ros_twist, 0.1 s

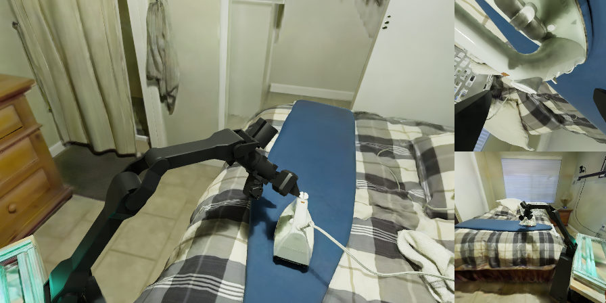R 586 -150 266, 56 -49 -66, 29 87 -40, 86. Camera 87 -447 779, 54 61 -58, 76 -65 3

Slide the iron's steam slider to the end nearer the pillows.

twist: {linear: {x: -0.002, y: -0.006, z: -0.008}, angular: {x: 0.05, y: -0.03, z: -0.10}}
gripper: {position: 0.086}
